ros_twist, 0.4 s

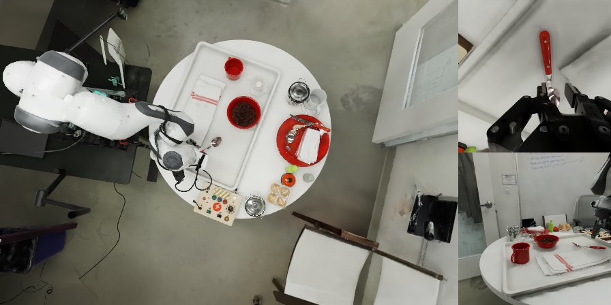R 515 -118 82, 14 23 -96, -58 81 10, 30. Camera 675 -247 1351, -2 11 -99, 99 15 0

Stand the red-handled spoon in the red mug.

twist: {linear: {x: -0.029, y: -0.024, z: -0.002}, angular: {x: -0.09, y: -0.07, z: 0.15}}
gripper: {position: 0.030}
